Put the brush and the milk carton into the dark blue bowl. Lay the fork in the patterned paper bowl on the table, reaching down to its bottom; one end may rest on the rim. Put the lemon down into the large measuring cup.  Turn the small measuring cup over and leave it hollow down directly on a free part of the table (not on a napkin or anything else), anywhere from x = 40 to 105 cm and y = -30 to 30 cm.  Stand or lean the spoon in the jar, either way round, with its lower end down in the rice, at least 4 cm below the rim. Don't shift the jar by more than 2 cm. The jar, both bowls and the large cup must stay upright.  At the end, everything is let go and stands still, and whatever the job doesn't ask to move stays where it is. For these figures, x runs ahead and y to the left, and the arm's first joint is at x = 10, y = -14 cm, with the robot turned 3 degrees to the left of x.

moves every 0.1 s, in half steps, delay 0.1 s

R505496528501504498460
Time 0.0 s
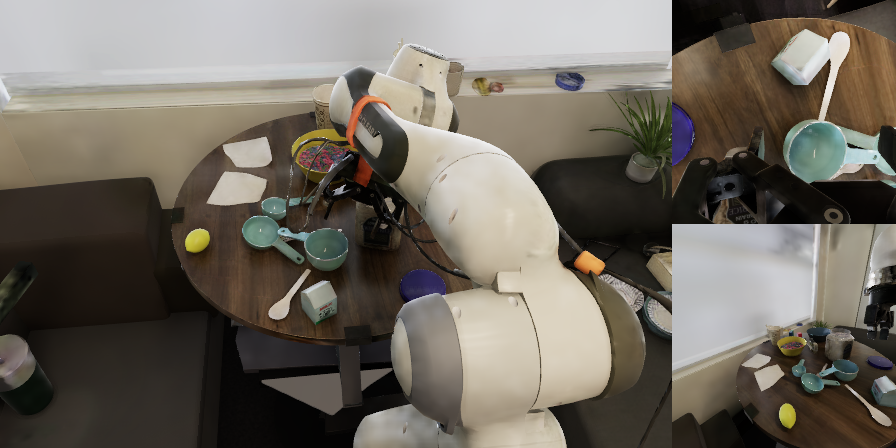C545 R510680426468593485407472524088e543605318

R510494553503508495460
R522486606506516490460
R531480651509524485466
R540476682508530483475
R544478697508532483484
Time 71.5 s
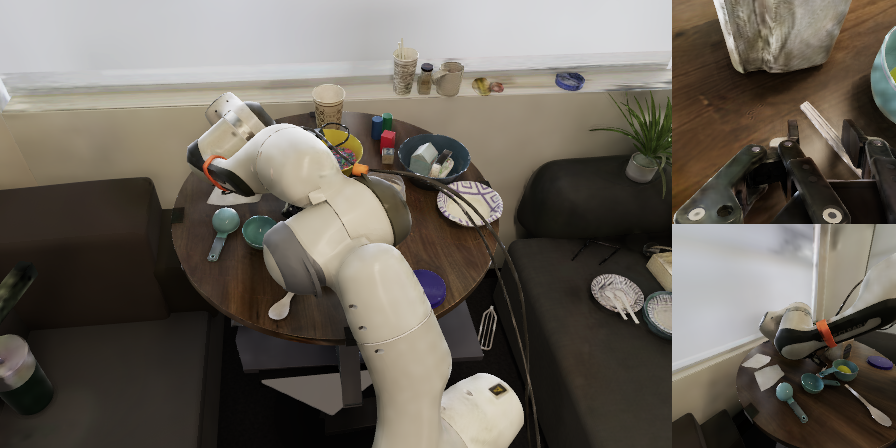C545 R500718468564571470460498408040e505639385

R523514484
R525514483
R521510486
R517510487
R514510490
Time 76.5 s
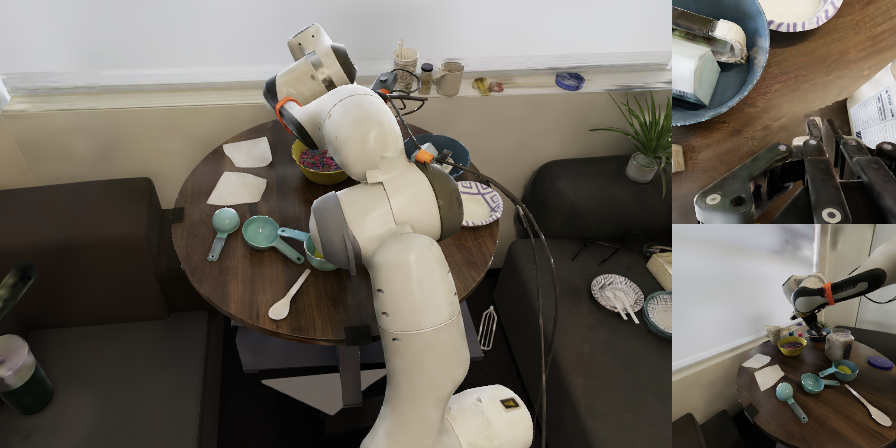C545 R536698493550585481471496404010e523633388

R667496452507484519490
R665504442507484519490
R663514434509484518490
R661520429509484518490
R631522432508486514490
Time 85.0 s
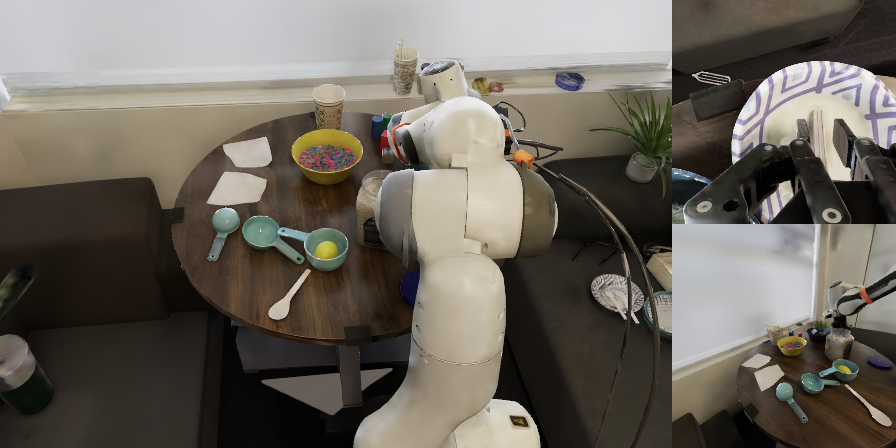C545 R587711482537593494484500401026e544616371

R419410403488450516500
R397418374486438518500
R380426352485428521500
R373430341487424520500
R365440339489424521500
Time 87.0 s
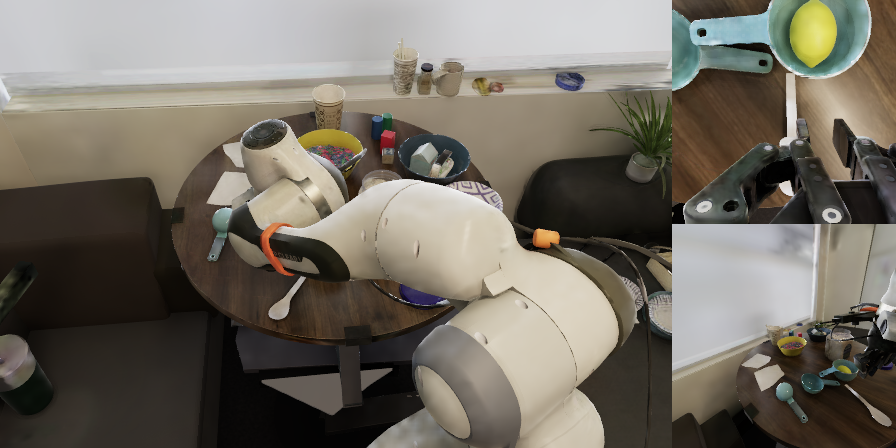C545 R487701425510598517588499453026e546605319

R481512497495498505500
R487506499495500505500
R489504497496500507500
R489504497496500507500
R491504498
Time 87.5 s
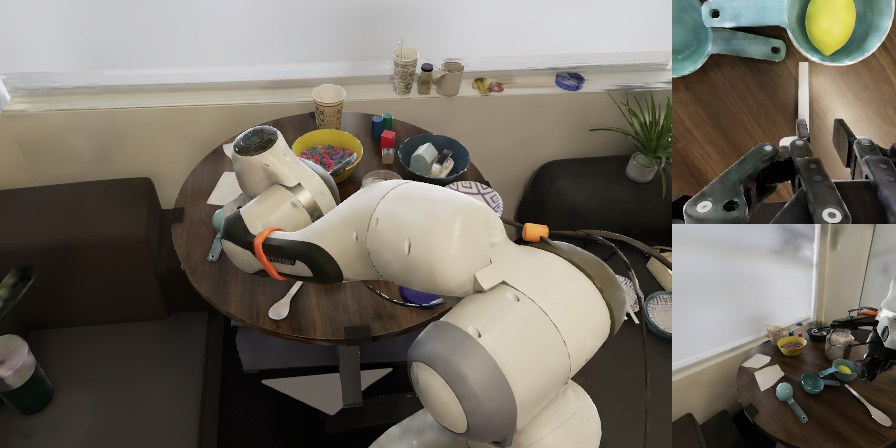C545 R484702425509598516589499454026e545604320

R496504499
R496504501
R498502501
hold
hold
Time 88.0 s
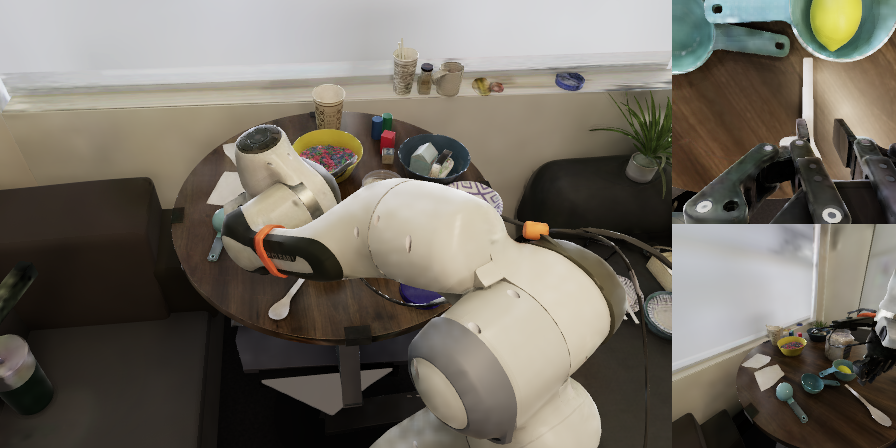C545 R483703425507599515589500454026e545604321

hold
hold
R502524506499500498505
R504548509499500498505
R504550509
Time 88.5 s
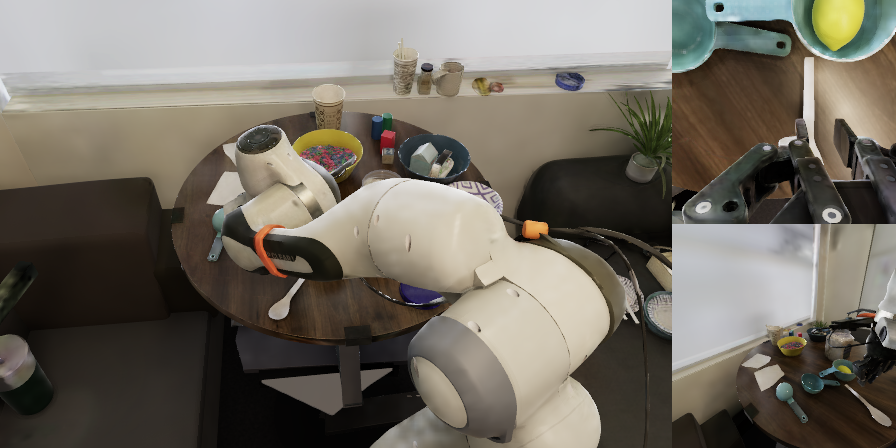C545 R483704425507599515589500455029e545604322

R509560510
R511556510
R513552509
R517546508
R517538508
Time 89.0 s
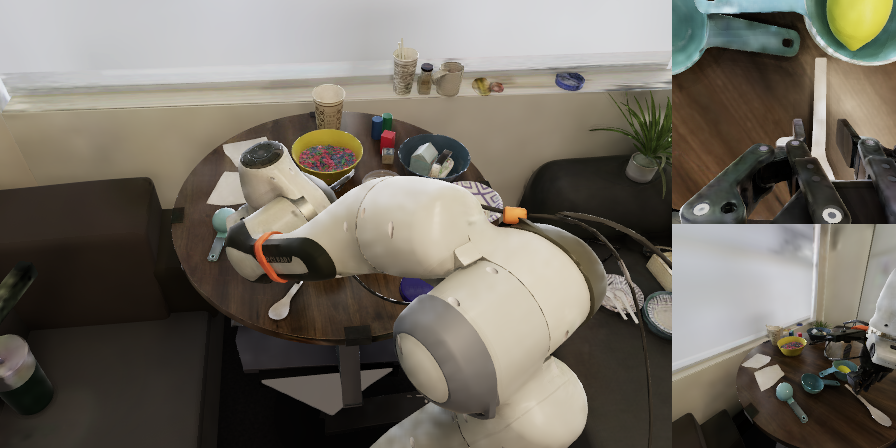C545 R482713426506599513590500455031e542604327

R517526508505500497500
R517522508505500497500
R516520506505502497500
R516520506
R516522506
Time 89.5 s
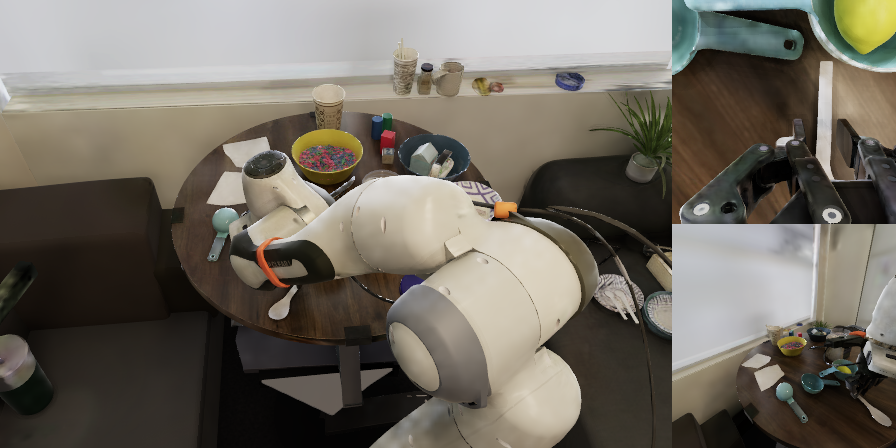C545 R482718427506599514590501456031e541604329

R516524506
R516520506
R516514504503502495500
R516508504503502497500
R514504505505502497500
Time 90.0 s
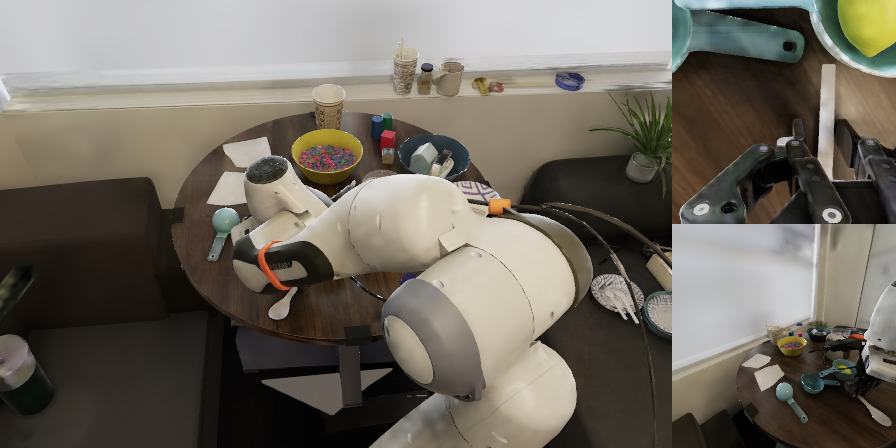C545 R483721427506599513590501456031e540604330

R514502505505502497500
R515502502503502497500
R512502499
R508502498
R505502497
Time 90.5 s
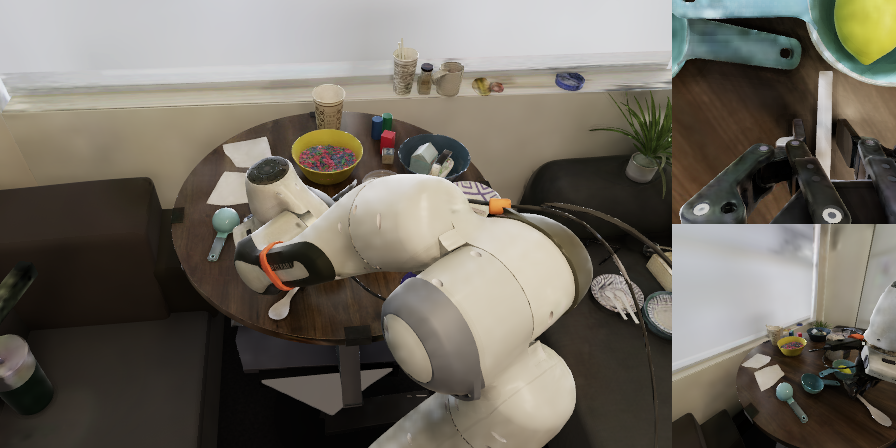C545 R484721428507599514590500456031e540604331

R505502495
R503502495
R503502495
R503502495
R501502496
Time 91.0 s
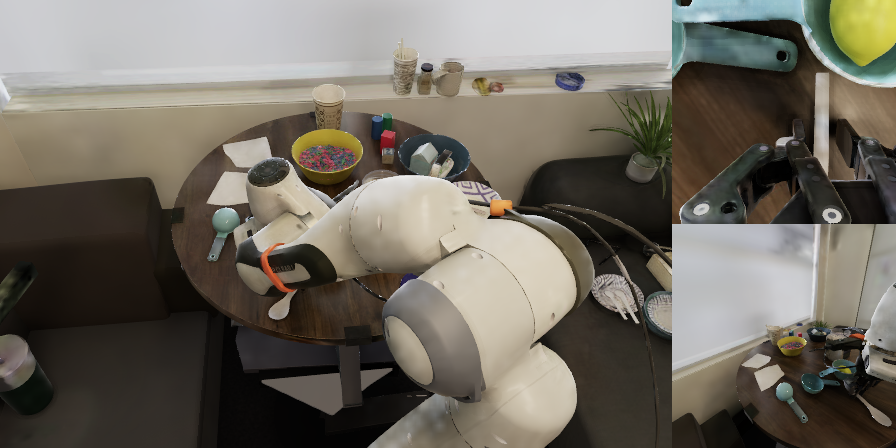C545 R484721428507599515590501455031e540604330

R501502496
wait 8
R499502498499500498469
R499502498499500498469
R498502499499500498472
R496502501500500500481
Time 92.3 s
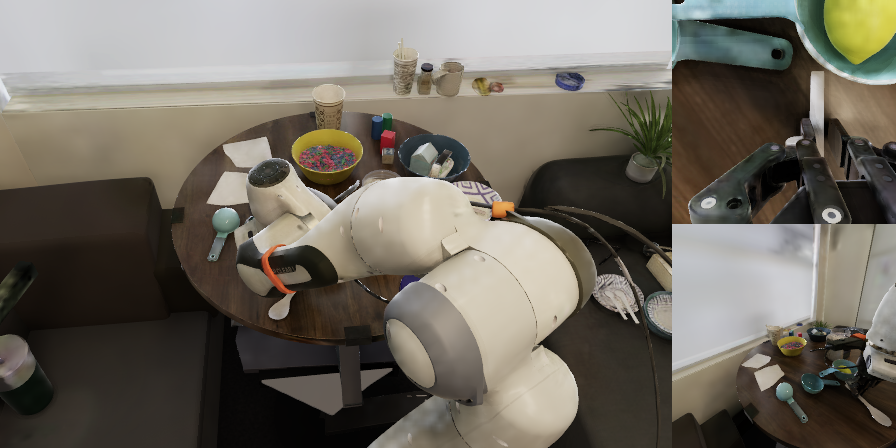C545 R485721427508599515590500455015e541604329

R499498502500500500488
R499496502500500500489
R499498502500500500489
R499498502
R499498502
R499498502
R499498502
R499498502
R499498502
R491482498
R484468494
R474444488
R465420486
R470384489504504499490
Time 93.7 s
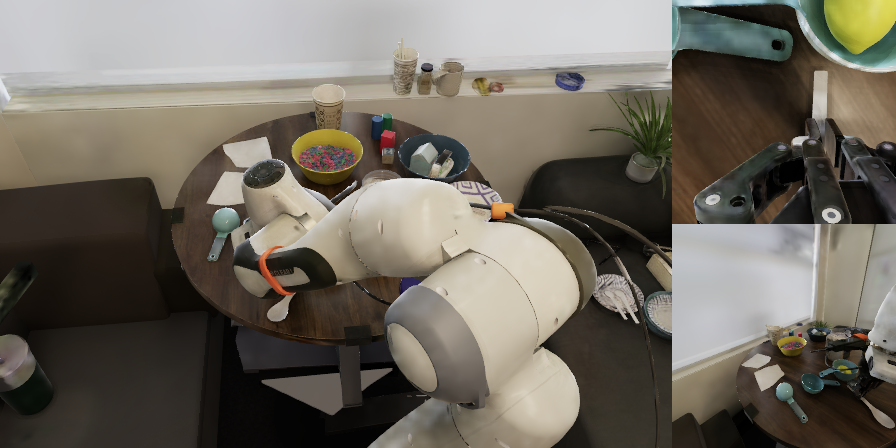C545 R484719426509599515590499456011e541604328

R479358491505506497490
R516340521512514484490
R548334547520522474490
R577342579530528465490
R594354599533532460490
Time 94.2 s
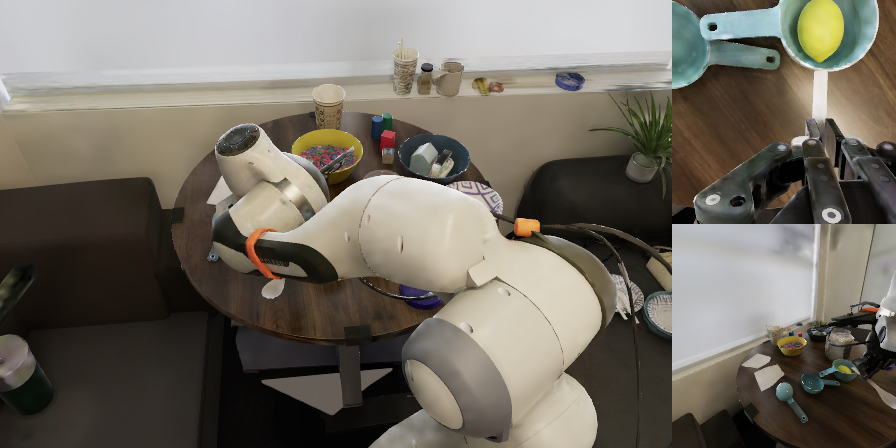C545 R486697427520596520586493449011e544604322

R604370611536534457490
R605378617538534457490
R608390620543534458490
R610398620543532458490
R616406618547530459490
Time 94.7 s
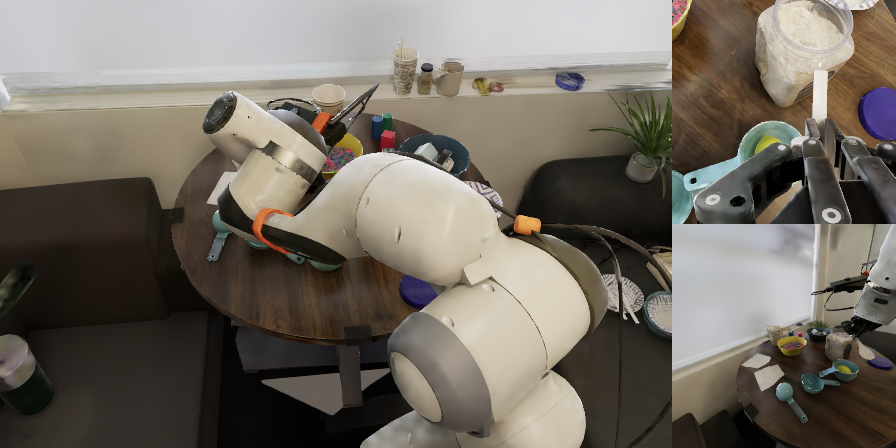C545 R508676445550579535571486431011e541604323

R622410617547528459490
R627416613551526460490
R632422610552524462490
R614436594545520467490
R593448579538516473490
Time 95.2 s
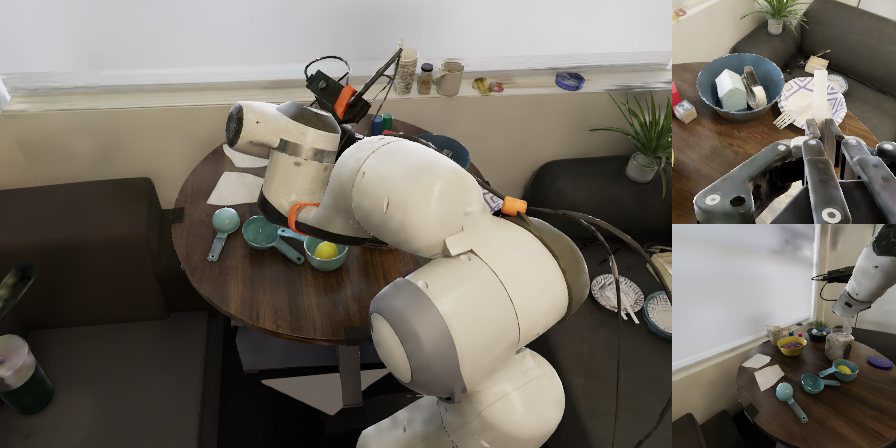C545 R533662464575548546555493417011e538604330

R553462552525510485490
R525472533515506494490
R508476521508504498490
R502476514506502498490
R502476514
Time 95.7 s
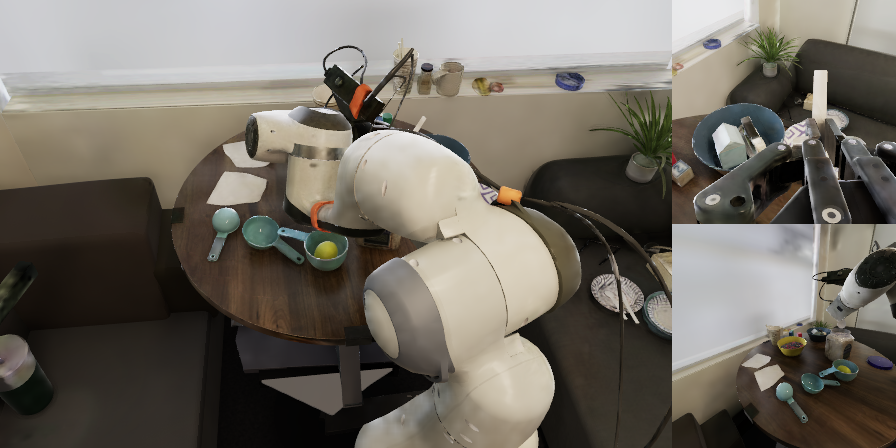C545 R542659471581536547551498414011e537604334

R501478512
R501484512
R500490508
R500498506
R501502504
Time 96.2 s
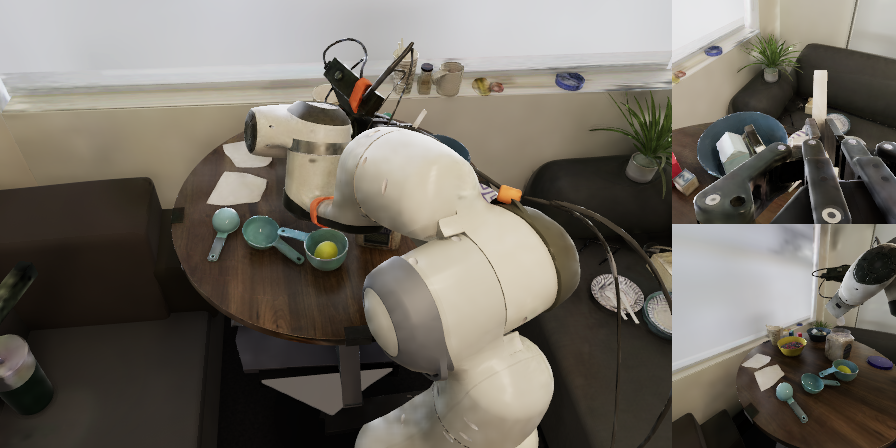C545 R542656472581534547550500414011e537604335

hold
hold
hold
hold
hold
hold
